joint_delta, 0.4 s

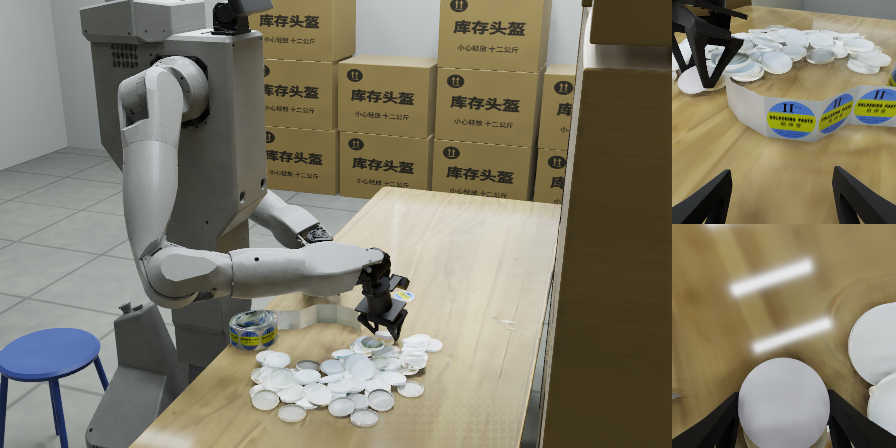R joints -24 -38 46 94 13 -46 61, 530 -117 22, 8 34 -94, 96 -26 -1, 54. L joints -26 23 -20 -111 1 0 37, 335 -3 50, 43 -87 -25, -90 -44 0, 61. Camera 954 -1659 880, -32 88 -34, 94 34 0

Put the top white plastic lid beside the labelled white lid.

R493499489524517480526495 L500500500500500500500499
